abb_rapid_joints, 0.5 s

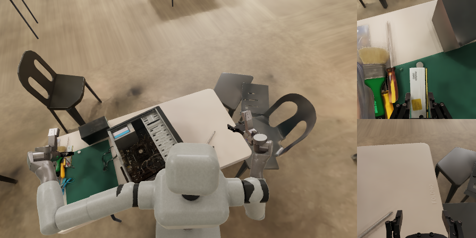R joints -8 19 21 -118 -2 52 43, 464 -311 128, 78 27 -56, 29 -95 -5, 70. L joints 61 73 -58 -75 -47 52 -40, 310 694 106, 41 3 -91, 11 -99 1, 30. Camera -161 30 1217, 53 0 -85, -3 -100 -2
T_ROB_R: MoveAbsJ [-8.2,18.6,21.2,-117.6,-2.4,52.1,43.0], vmax, fine, tool0;
T_ROB_R: g_MoveTo 70.2;
T_ROB_L: MoveAbsJ [61.3,73.1,-58.1,-75.4,-46.5,52.1,-40.4], vmax, fine, tool0;
T_ROB_L: g_MoveTo 30.0;

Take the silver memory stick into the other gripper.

T_ROB_R: MoveAbsJ [-8.5,15.7,21.0,-120.3,-1.4,50.8,42.7], vmax, fine, tool0;
T_ROB_R: g_MoveTo 63.7;
T_ROB_L: MoveAbsJ [58.7,70.5,-62.6,-78.3,-47.0,49.2,-41.6], vmax, fine, tool0;
T_ROB_L: g_MoveTo 17.2;
